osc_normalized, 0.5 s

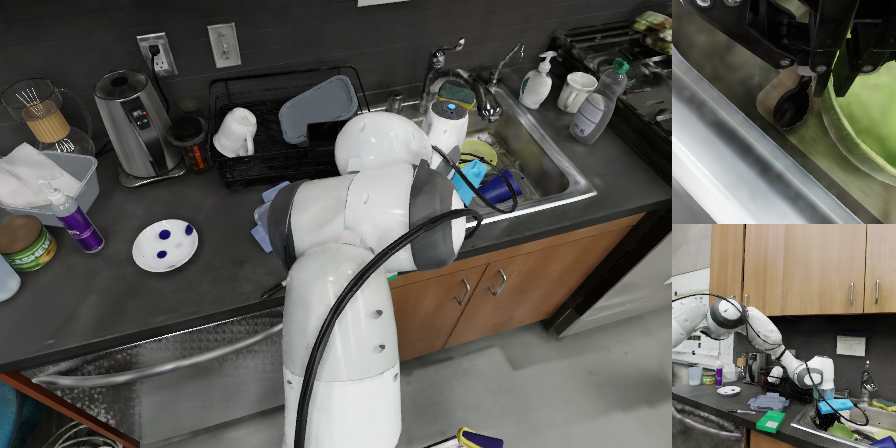R 567 -427 79, 4 -4 -100, 63 -78 6, 11. Camera 0 19 927, 57 -21 -79, -34 -94 1

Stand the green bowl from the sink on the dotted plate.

[0.014, 0.096, 0.091, -0.001, 0.004, -0.001, 0.99]
